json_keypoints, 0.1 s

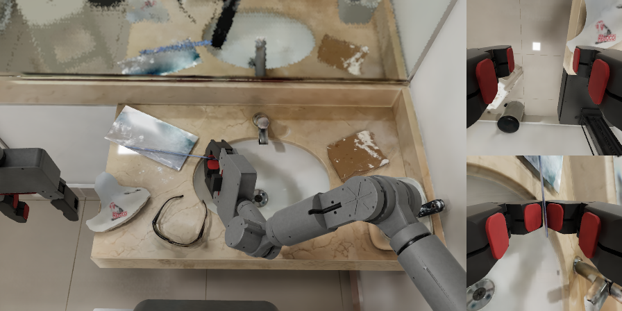R 618 42 12, 78 33 -53, 60 -16 78, 2. L 384 436 130, 0 1 -100, 0 -100 -1, 106. Camera -12 -25 1155, 48 0 -88, 1 -100 1
{"right": {"points": [524.5, 2.6, 76.5, 611.2, 43.7, 3.7, 624.7, 40.2, 21.1]}, "left": {"points": [383.7, 435.0, 250.3, 384.1, 372.7, 129.9, 383.6, 498.7, 130.7]}}

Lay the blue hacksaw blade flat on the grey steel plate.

{"right": {"points": [524.5, 2.7, 76.6, 611.2, 43.7, 3.6, 624.7, 40.2, 21.2]}, "left": {"points": [383.7, 435.0, 250.3, 384.2, 372.8, 129.8, 383.5, 498.8, 130.7]}}
